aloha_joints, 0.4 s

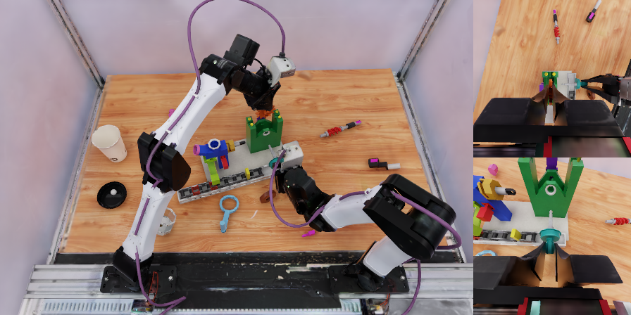R joints 47 89 23 44 28 9, 306 -89 72, 90 28 -34, 31 -95 3, 17. L joints -33 137 148 -62 28 30, 440 -57 210, 21 -70 -69, -96 -29 1, 8. Camera -179 3 955, 51 4 -86, 1 -100 -4
[-0.577, 2.391, 2.579, -1.077, 0.491, 0.521, 0.09, 0.819, 1.559, 0.400, 0.766, 0.482, 0.161, 0.20]

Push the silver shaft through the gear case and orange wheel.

[-0.577, 2.391, 2.579, -1.077, 0.491, 0.521, 0.00, 0.823, 1.549, 0.419, 0.836, 0.504, 0.155, 0.00]
